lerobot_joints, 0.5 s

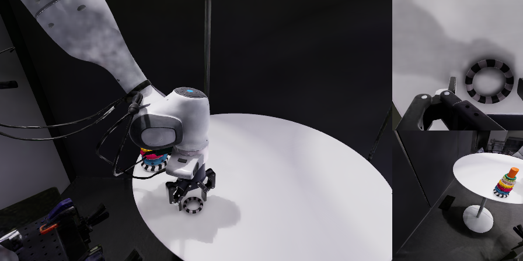R joints 3 22 -21 -136 19 155 75, 467 -172 15, -1 2 -100, 95 -31 -2, 77. Camera 190 -492 494, 60 64 -48, 72 -69 -2
{"j1.pos": 2.6, "j2.pos": 21.8, "j3.pos": -20.7, "j4.pos": -135.8, "j5.pos": 18.9, "j6.pos": 154.7, "j7.pos": 75.1, "grip.pos": 87}

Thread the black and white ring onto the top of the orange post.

{"j1.pos": 2.4, "j2.pos": 22.8, "j3.pos": -20.3, "j4.pos": -135.5, "j5.pos": 19.0, "j6.pos": 156.2, "j7.pos": 75.1, "grip.pos": 82}
